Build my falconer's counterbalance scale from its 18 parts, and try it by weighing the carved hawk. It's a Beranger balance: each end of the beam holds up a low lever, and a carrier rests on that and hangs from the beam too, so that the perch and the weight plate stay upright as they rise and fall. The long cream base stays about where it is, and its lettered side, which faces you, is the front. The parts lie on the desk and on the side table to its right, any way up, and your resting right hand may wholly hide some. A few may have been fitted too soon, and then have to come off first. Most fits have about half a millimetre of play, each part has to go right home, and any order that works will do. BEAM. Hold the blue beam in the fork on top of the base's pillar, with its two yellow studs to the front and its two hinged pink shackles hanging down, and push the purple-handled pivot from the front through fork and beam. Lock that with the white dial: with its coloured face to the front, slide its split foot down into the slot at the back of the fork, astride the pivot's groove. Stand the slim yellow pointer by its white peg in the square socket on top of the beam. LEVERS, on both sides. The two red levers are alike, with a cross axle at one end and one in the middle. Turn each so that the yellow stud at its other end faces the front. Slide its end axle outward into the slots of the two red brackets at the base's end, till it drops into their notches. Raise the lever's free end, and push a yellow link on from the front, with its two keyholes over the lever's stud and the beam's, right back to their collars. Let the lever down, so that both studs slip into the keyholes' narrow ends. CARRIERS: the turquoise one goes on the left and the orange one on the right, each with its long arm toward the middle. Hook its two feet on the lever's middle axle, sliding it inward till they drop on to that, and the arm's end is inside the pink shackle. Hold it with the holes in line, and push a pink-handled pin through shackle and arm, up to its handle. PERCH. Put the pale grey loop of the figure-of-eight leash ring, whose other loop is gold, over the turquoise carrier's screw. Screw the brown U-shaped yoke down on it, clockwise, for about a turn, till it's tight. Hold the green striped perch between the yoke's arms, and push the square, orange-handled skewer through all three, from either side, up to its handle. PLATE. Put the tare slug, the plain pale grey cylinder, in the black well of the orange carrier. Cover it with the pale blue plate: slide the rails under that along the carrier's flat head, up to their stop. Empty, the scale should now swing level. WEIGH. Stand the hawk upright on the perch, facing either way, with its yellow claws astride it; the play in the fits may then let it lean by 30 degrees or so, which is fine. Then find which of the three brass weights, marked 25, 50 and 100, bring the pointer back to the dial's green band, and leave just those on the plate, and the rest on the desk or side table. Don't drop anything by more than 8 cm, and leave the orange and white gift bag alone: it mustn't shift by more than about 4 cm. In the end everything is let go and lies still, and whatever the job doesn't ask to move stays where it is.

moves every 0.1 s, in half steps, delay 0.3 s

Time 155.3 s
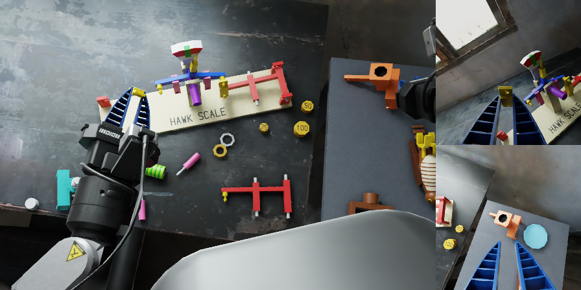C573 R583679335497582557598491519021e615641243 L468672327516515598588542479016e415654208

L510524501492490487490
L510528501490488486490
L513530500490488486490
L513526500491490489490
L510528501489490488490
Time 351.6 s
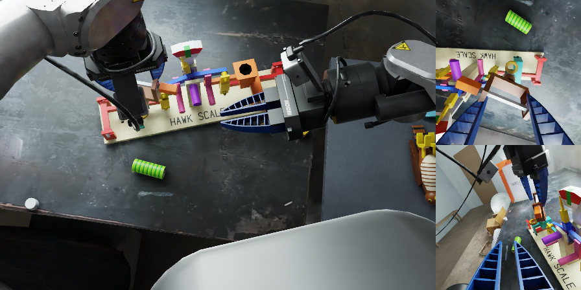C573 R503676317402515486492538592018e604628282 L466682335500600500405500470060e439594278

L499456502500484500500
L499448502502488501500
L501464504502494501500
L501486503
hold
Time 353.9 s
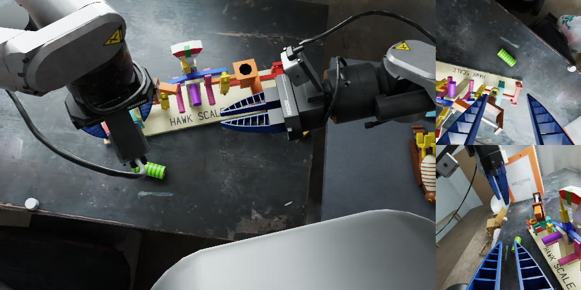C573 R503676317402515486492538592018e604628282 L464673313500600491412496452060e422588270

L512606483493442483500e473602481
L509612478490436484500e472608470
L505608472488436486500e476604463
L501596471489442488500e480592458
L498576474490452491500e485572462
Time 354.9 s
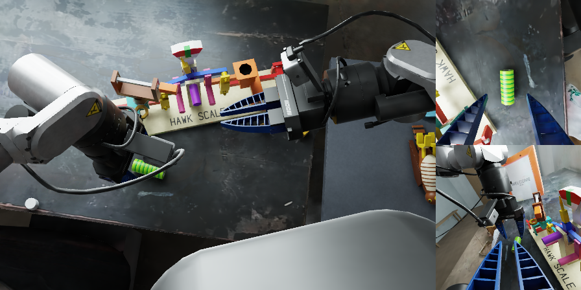C573 R503676317402515486492538592018e604628282 L465710306524597491473498404060e414622260

hold
hold
L500512500500500500478
L504522499500500500478
L508528496498500499487
L508530494
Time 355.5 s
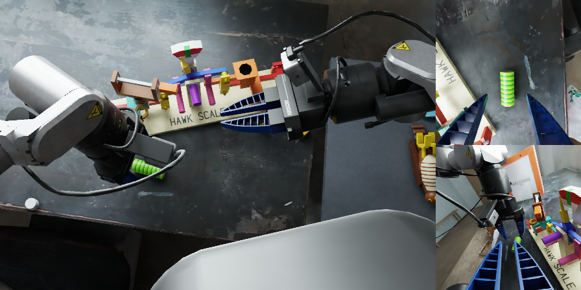C573 R503676317402515486492538592018e604628282 L466710306525597492474499403056e414623260

L508528494
L508524494
L506520496
L503518497
L503512497
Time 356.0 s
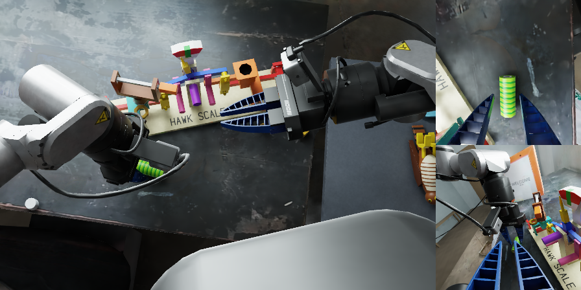C573 R503676317402515486492538592018e604628282 L467716306525596492474499403039e416626260

L503508497
L503506499
L501504498
L501502498500500500461
L501502498500500500461
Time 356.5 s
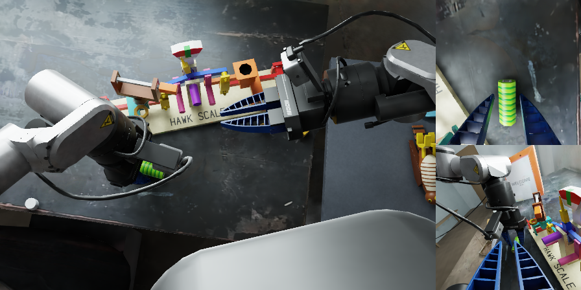C573 R503676317402515486492538592018e604628282 L468719306525596492474499403039e417628260

L501502498500500500475
L501502498500500500477
L501502498500500500477
L501502498500500500477
L501492498
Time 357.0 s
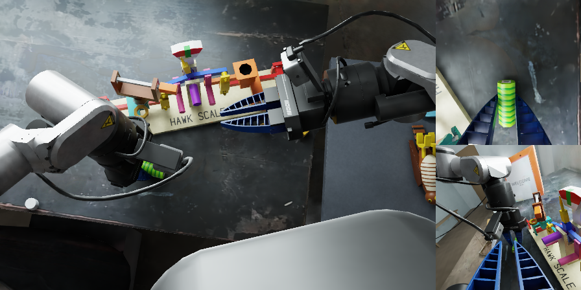C573 R503676317402515486492538592018e604628282 L468719306525596492474499403024e417628260

L501482498
L497458501
L499440504
L500434506
L501434504
L501458504e491466508
L500484506e498478508
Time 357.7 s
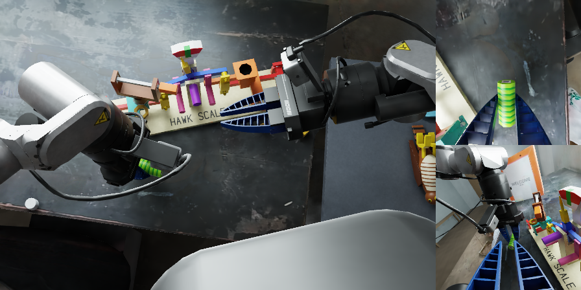C573 R503676317402515486492538592018e604628282 L468711305525596492474498403024e415624260

hold
hold
L501496503
L501496503
hold
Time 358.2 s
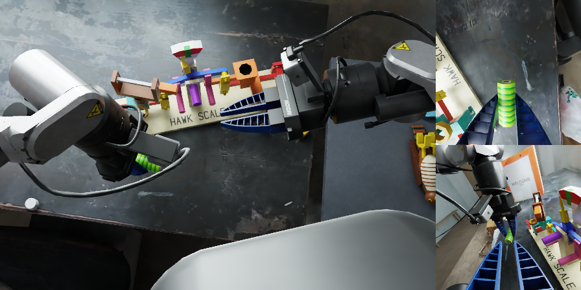C573 R503676317402515486492538592018e604628282 L468705305525596492474498403024e413619261

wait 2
L498468525
L497436549500498500490
L499416567502496501490
L501416561
L500416559502498501490e527438532
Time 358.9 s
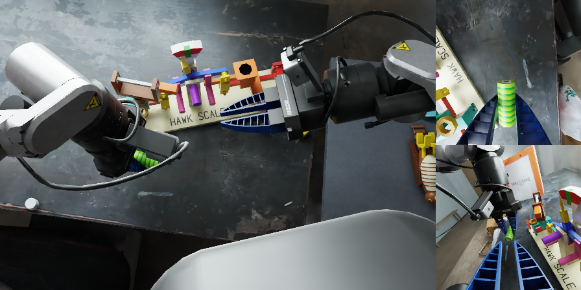C573 R503676317402515486492538592018e604628282 L467701308525596491475498403024e414617262

L500416559e532434531
L495416561503496503490
L497420560
L500452544
L503480530500498500490e530474516
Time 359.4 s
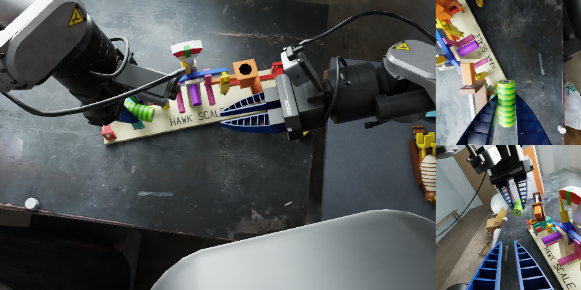C573 R503676317402515486492538592018e604628282 L467682321525597493477498403024e420605269

L501498517e523478512
L496498518501498503490
L499500515
L502500513500498500490
L501500511
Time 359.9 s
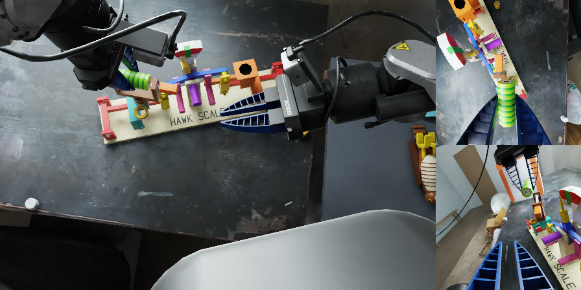C573 R503676317402515486492538592018e604628282 L466671332524597494480499402024e429598275

L501500509e519486506
L502500507e515484505
L496504505
L500508500
L503510499
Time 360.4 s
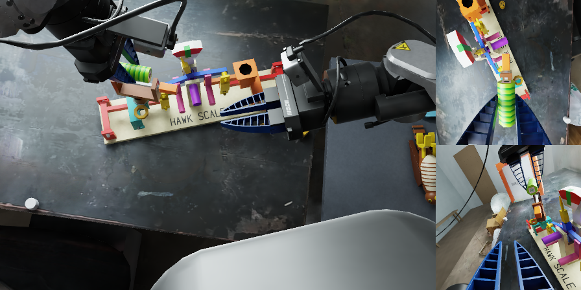C573 R503676317402515486492538592018e604628282 L466671335525597494481499402024e433597276

L501512498
L501514498
L501514498
L501514498e504490501
L501512498e504488501
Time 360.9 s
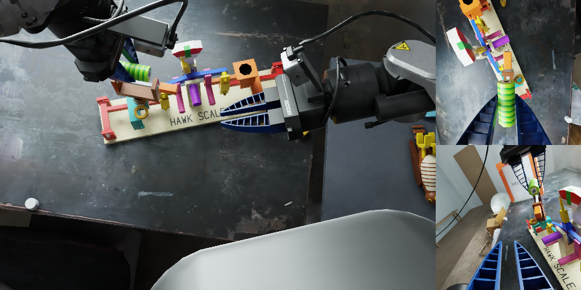C573 R503676317402515486492538592018e604628282 L466672335524597494481499402024e434596276

L496510501
L500510500
L503508499
L501506498
L501504498
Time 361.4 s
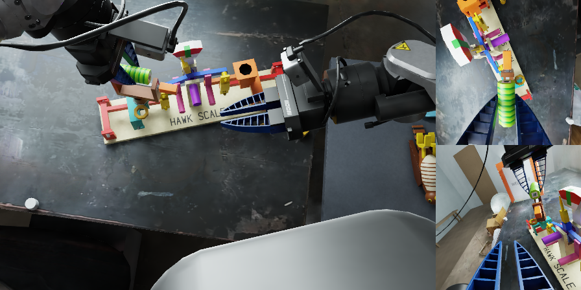C573 R503676317402515486492538592018e604628282 L466675335524597494481499402024e435595277

L501504498
L501504498
L501504498
hold
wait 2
R496506501503500499500e498504499
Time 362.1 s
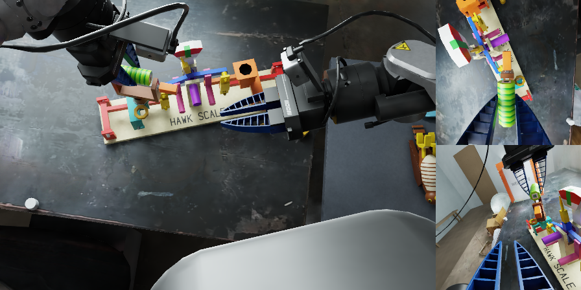C573 R503676317402515486492538592018e603628282 L466676335524597494481499402024e435596277

R482518505510504495500e497510495
R463530511518508489500e497518491
R450528517525512489500e496524486
R445514533530518491500e495528482
R450498545535522495500e496528480
R458476552536524499500e496526480
R470470547529520501500e497520482
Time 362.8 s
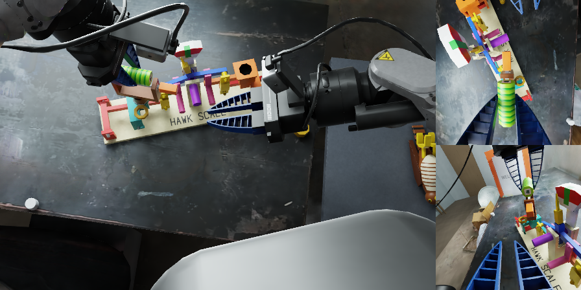C573 R496683321403526496502523597018e603631280 L466676335524597494481499402024e435596277

R480472529518512504500e497514491
R490486511506506502500e497506495
R496496501
hold
hold
